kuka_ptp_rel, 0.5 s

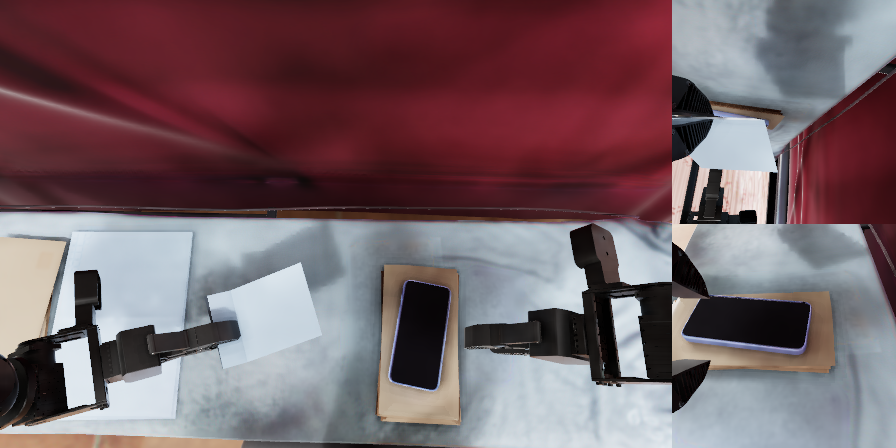R joints 9 -32 10 -98 -81 72 -14, 231 -154 103, 2 58 -82, -4 -82 -58, 50. L joints 13 42 -17 -74 73 44 -47, 231 198 104, 31 -89 -34, 11 -32 94, 2. Camera 156 33 780, 33 3 -94, 4 -100 -2

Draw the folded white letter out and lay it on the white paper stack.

R: PTP_REL {A1 -0.31, A2 -1.52, A3 1.66, A4 0.15, A5 -1.57, A6 -1.71, A7 -0.22}
R: GRIP(50.4)
L: PTP_REL {A1 0.11, A2 0.04, A3 0.13, A4 -0.11, A5 -0.05, A6 0.04, A7 -0.05}
L: GRIP(0.0)
